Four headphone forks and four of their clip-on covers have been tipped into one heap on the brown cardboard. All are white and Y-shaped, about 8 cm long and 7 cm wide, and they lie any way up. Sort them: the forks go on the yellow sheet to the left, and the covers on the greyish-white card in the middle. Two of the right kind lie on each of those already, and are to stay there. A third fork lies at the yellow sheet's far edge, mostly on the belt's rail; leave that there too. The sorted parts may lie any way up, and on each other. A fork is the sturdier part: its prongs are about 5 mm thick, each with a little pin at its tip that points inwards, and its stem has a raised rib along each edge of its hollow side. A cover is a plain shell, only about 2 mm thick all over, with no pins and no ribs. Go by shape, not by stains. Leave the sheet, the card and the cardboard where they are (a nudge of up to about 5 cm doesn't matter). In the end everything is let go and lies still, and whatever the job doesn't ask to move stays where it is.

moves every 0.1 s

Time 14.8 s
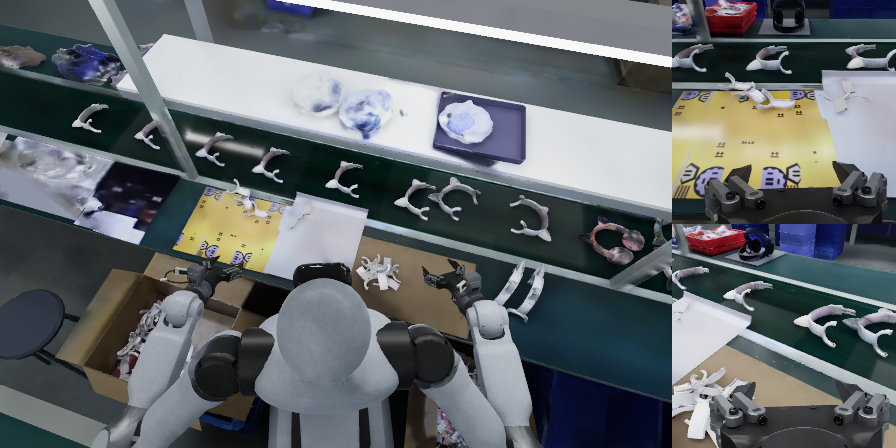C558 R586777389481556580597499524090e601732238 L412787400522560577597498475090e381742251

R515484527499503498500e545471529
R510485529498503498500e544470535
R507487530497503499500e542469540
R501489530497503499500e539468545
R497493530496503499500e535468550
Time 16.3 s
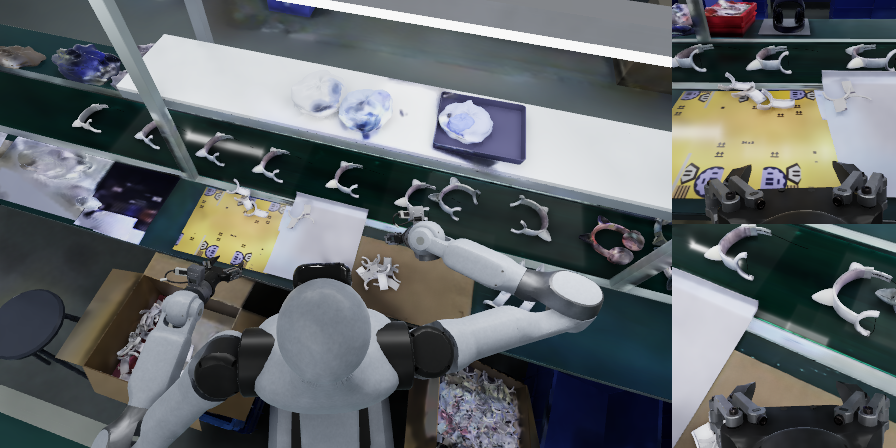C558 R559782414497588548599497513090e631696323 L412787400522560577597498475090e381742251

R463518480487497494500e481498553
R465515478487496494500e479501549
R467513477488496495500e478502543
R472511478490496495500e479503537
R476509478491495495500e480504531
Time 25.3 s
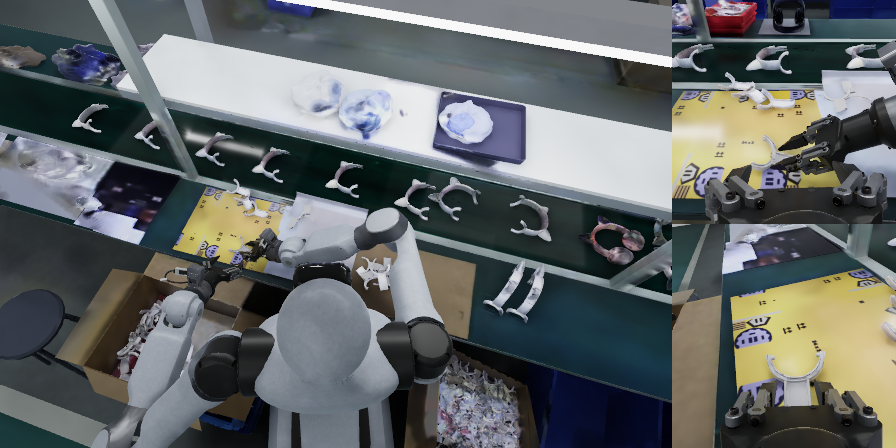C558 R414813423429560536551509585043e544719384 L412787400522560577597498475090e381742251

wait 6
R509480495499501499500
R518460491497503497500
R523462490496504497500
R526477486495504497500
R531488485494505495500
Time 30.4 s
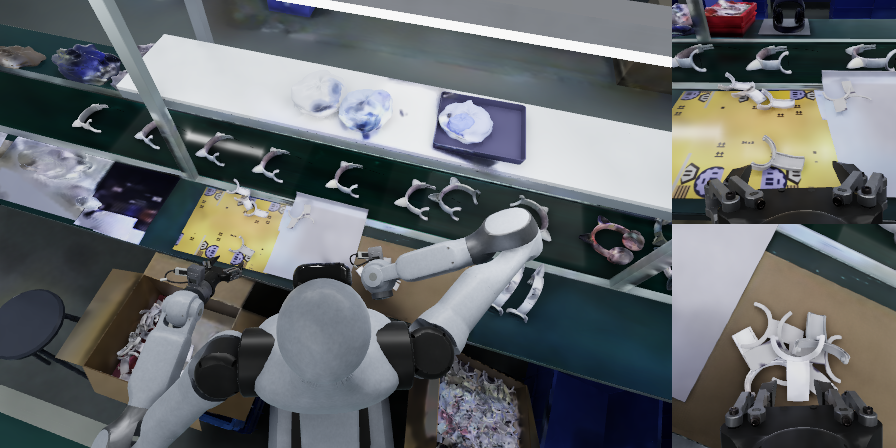C558 R544803383515593535598481508043e608687359 L412787400522560577597498475090e381742251

R505503502
R503501502
hold
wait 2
R502511506500501500500
R504524510
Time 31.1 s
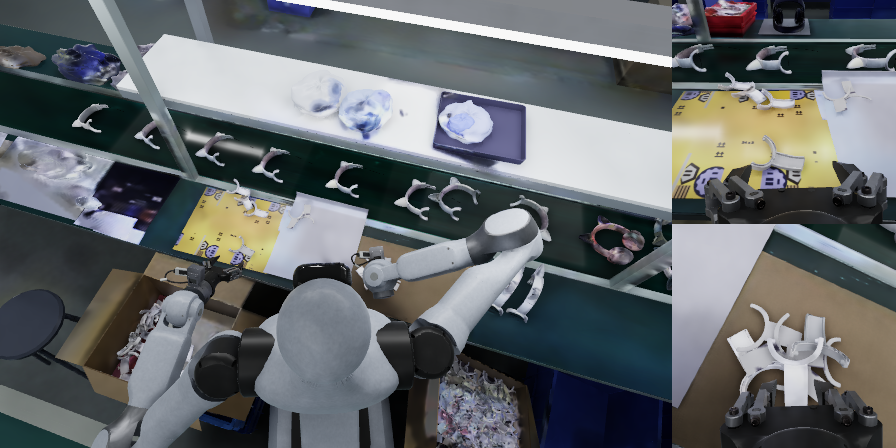C558 R545806385515592535598481507043e609688359 L412787400522560577597498475090e381742251

R505521507
R504511502
R501504501500500500474
R500502500499500500474
R499501500499500500483
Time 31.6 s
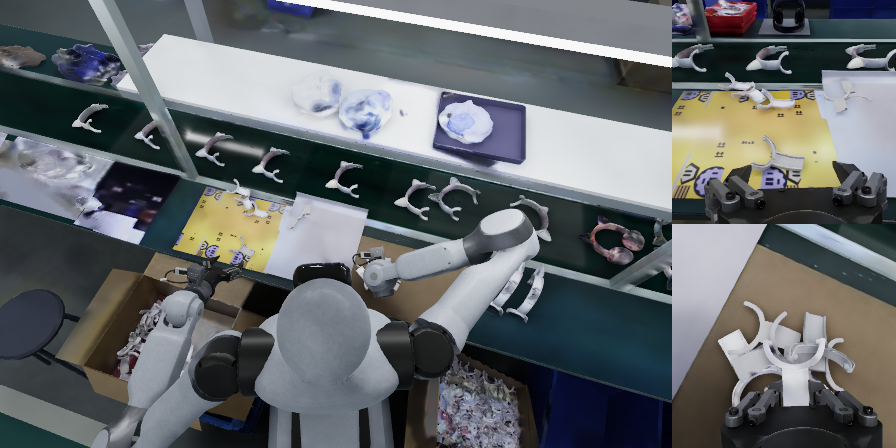C558 R547811387516593534598481507028e608690361 L412787400522560577597498475090e381742251

R499501499500500500490
R499501499500500500490
R499501499500500500490
R500486499
R500470499
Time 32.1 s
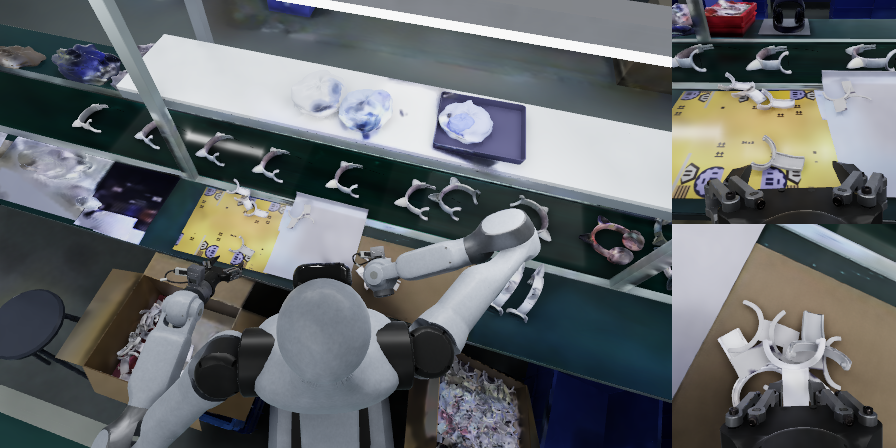C558 R547807386516593533598480507028e608688360 L412787400522560577597498475090e381742251

R498462502
R498464502
R498473502
R498480502
R500490501
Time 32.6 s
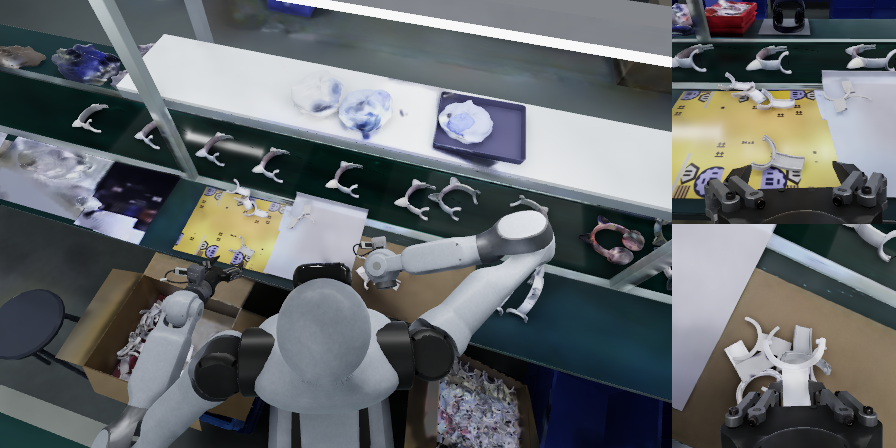C558 R546794387516593534598481507028e612681355 L412787400522560577597498475090e381742251

R500496501
hold
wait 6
R486499506500498502490
R472499512499495503490
R466499515499494503490
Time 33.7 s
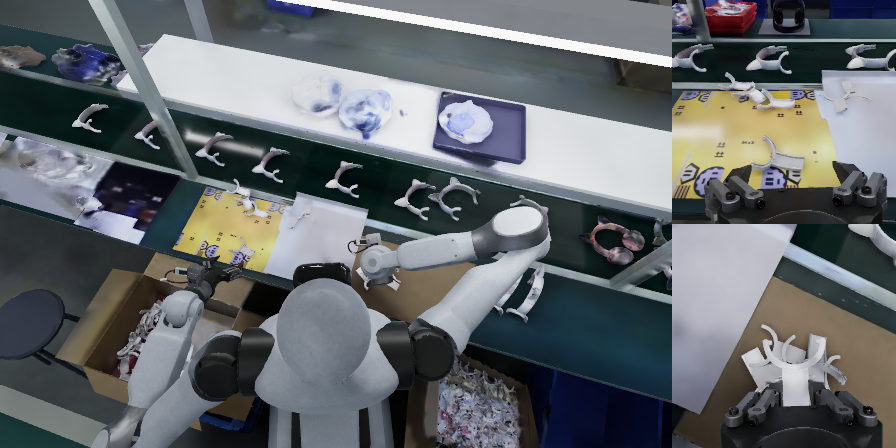C558 R539793390512593534598483511028e609681357 L412787400522560577597498475090e381742251

R466499516500494504490
R466500515500493504490
R467501514499493504490
R467501515499492504490e488508512
R467501516500493504490e489510512
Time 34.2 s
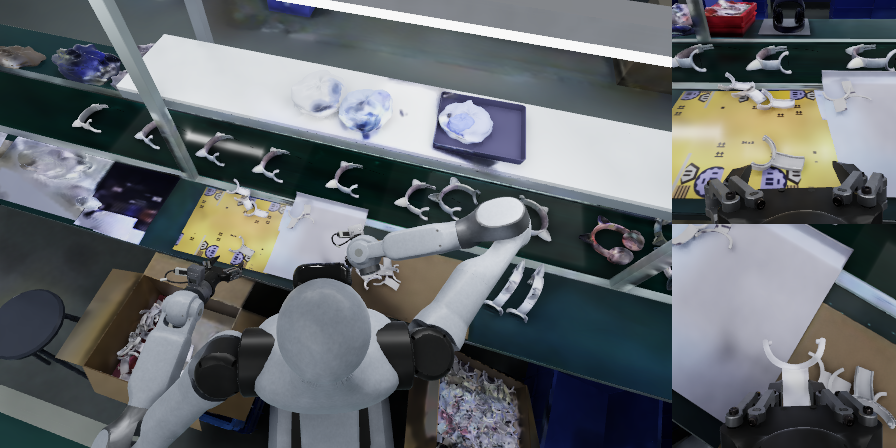C558 R522793397500594535596491525028e601682365 L412787400522560577597498475090e381742251

R466501515500493505490
R466502514500493505490
R467502515500493504490
R467503514500493504490
R467503515501493504490
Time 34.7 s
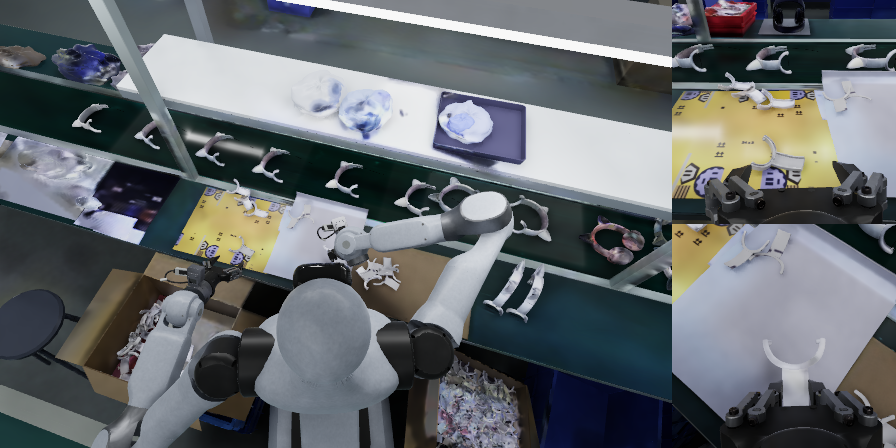C558 R504793405488593535593498537028e593684371 L412787400522560577597498475090e381742251

R467504515501493504490
R466504515501493504490
R467504515501493504490e485512510
R467504514501493504490e486513510
R467504514501493504490
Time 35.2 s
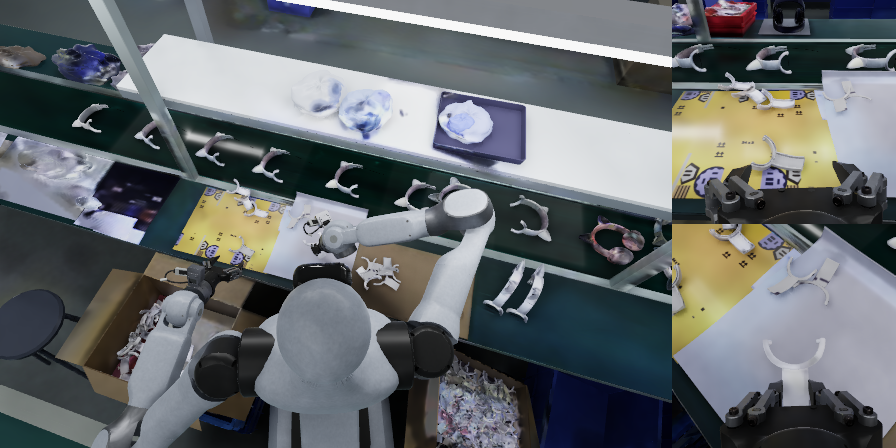C558 R486795412476591534587504550028e585689376 L412787400522560577597498475090e381742251

R466504514502493504490
R467504515502493505490
R467504514502493505490
R468504515502494504490
R466504514502494504490
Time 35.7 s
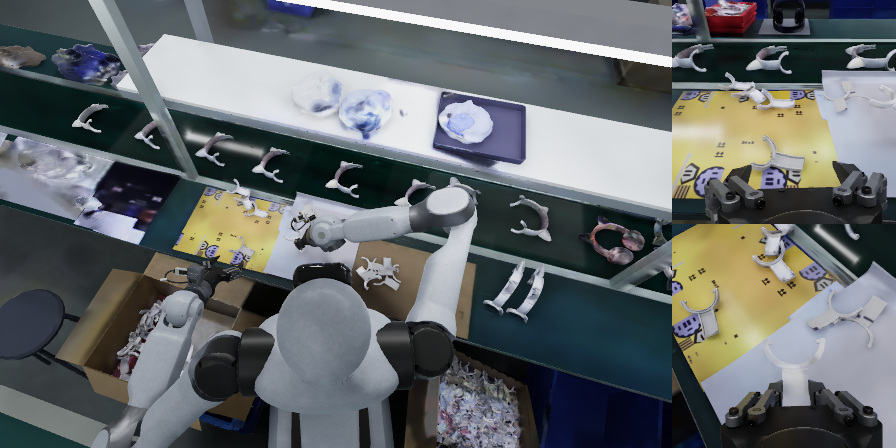C558 R469796420464587535579508561028e577693380 L412787400522560577597498475090e381742251

R467504515502494504490
R468504515502493504490
R467504515503494504490
R467504515503494504490
R466505514503494504490
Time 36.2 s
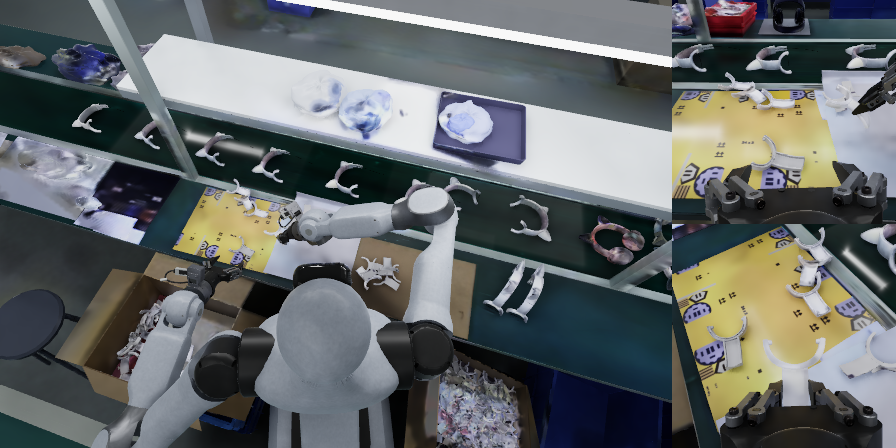C558 R451797427453582534570510571028e566697384 L412787400522560577597498475090e381742251

R468505516503494504490
R467504515503494504490
R469504516503495504490
R468505515504494504490e479517502
R469506515504494504490e479518501
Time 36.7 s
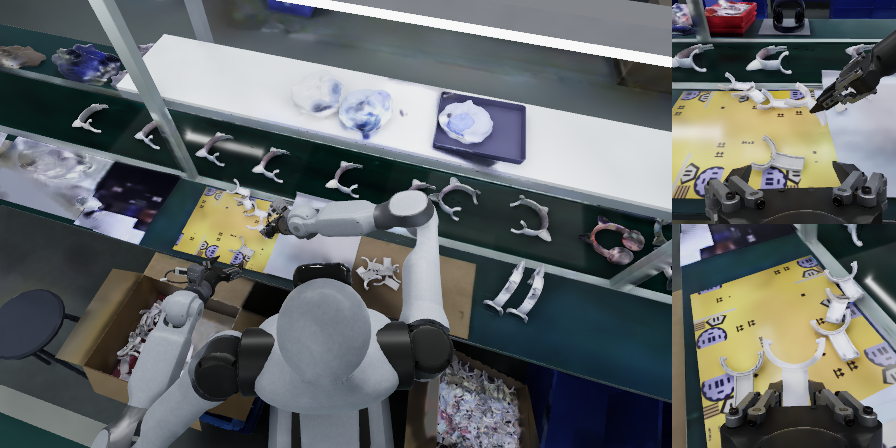C558 R434798434443575533559510580028e555703385 L412787400522560577597498475090e381742251

R468507514503495504490
R471506514503496504490
R477507512503497503490
R483508510503497502490
R489506506
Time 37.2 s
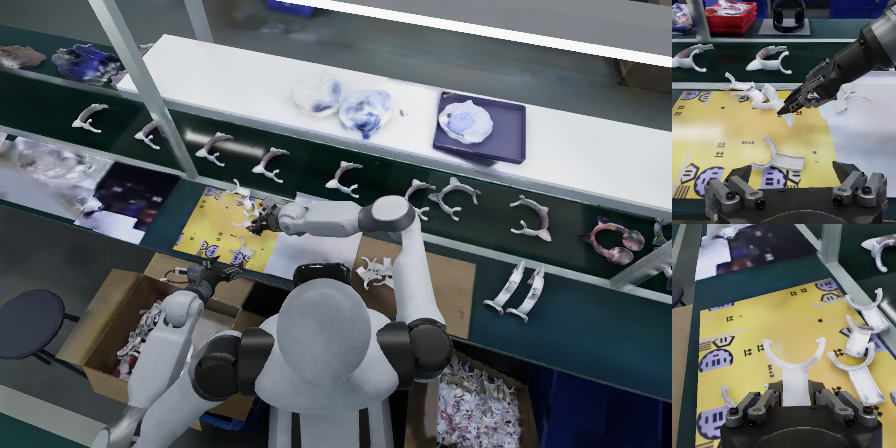C558 R421800440436570533553509585028e545709385 L412787400522560577597498475090e381742251

R495509503
R496512502
R496513500
R497510500e498511498
R497508500500500501490
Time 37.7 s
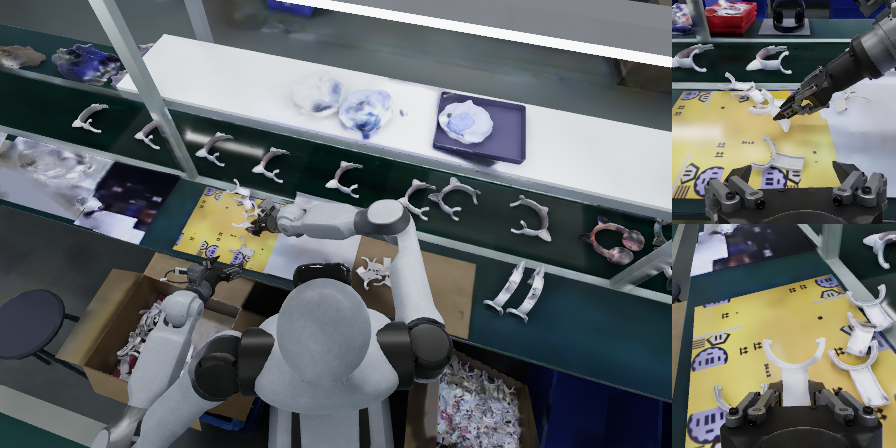C558 R419804441436569533553508585028e543713385 L412787400522560577597498475090e381742251

R497507499
R498508499
R497506499
R498506499
R498504499
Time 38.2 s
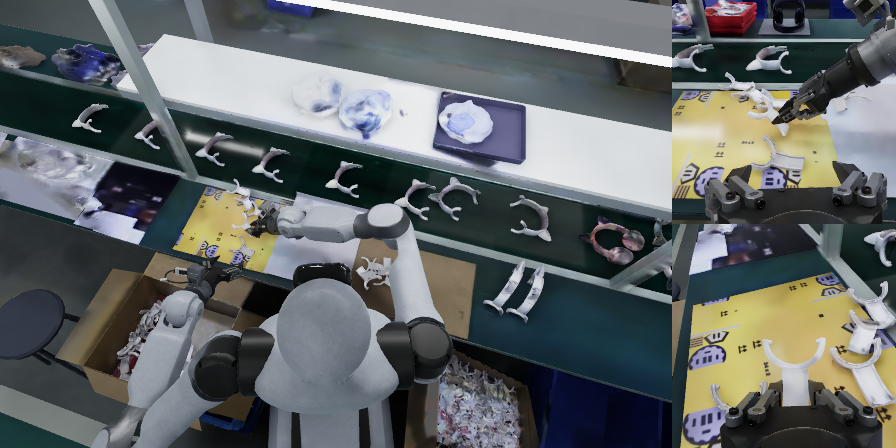C558 R419807442436569533553508585028e543717384 L412787400522560577597498475090e381742251

R499503499499499500515
R499502498499499500515
R499502500500500500512
R499502499
R499502499
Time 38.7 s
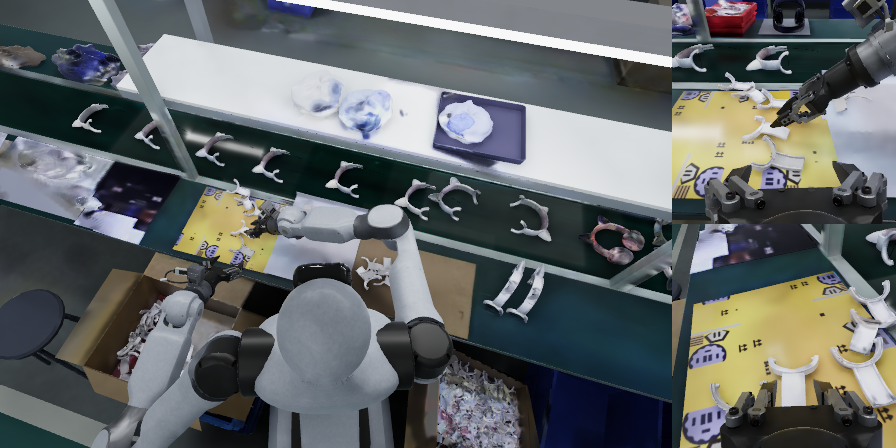C558 R418807441435569533552508585042e544717384 L412787400522560577597498475090e381742251

hold
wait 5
R511482495498502499500
R521464491496504498500
R528468491495504499500
R530485488494505499500
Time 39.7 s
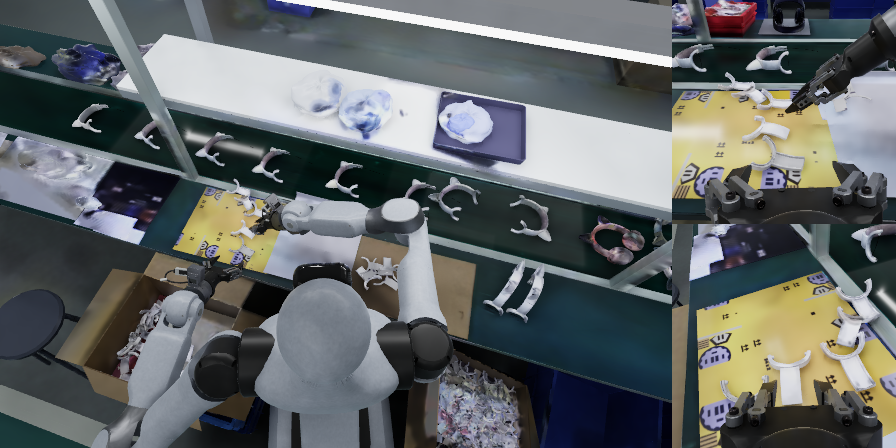C558 R428799438439573532558513581042e553711385 L412787400522560577597498475090e381742251

R535497488494506497500e525481500
R533495488494506497500e522477500
R535497490495506497500
R536500490494506497500
R535500489494506497500
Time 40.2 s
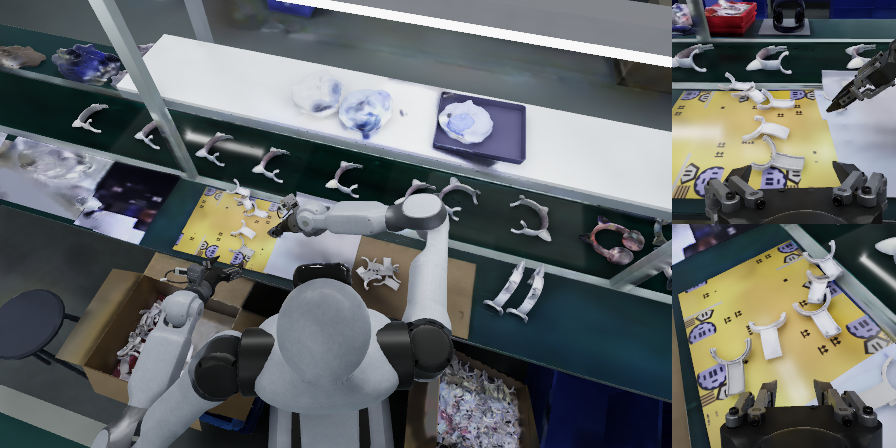C558 R446798433447579530568518571042e565704384 L412787400522560577597498475090e381742251

R534497490495506497500e521482496
R534498489494506497500e519480495
R536498490495507496500
R537500490495507496500
R535499488495507497500
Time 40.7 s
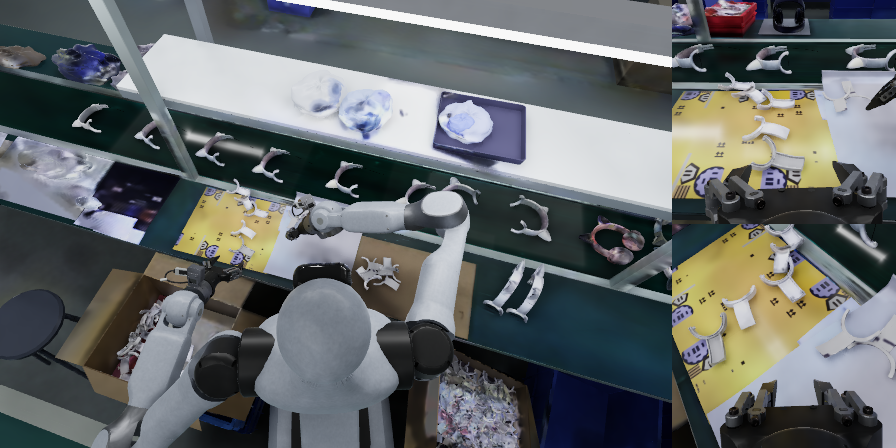C558 R464798428455585528577521560042e576698381 L412787400522560577597498475090e381742251

R536499490495507497500
R535499490495507497500e519484492
R535499490495508496500e517483491
R536499490496508496500
R536499490496507497500
